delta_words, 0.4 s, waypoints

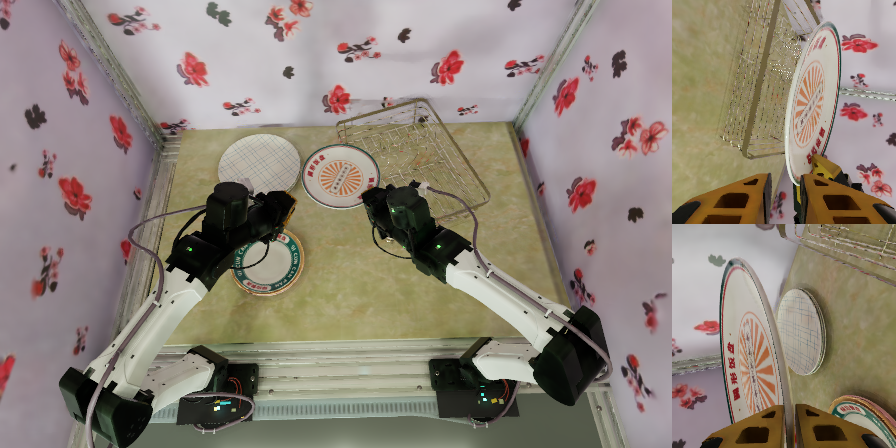R 58 729 454, -45 43 78, 30 90 -32, 4. L -105 692 413, 56 48 67, 35 -88 34, 15. Camera 982, -1 88 47, 100 2 0

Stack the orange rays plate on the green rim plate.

R right 0 tipaway 0 close 4 L right 16 down 13 away 15 tipnear 1 cw 4 tipright 1 open 35
